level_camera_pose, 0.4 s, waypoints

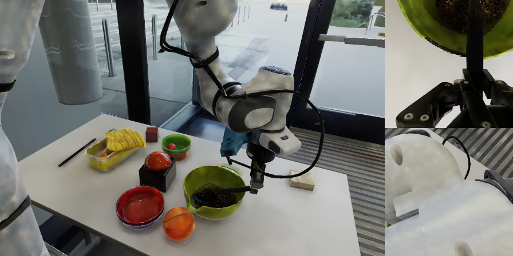R 188 490 520, 0 100 0, 24 0 97, 20. Camera 596, 1 50 87, 100 -2 0
R547623380500600500524500597020

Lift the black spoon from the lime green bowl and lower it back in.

R547622380500600500524500597060
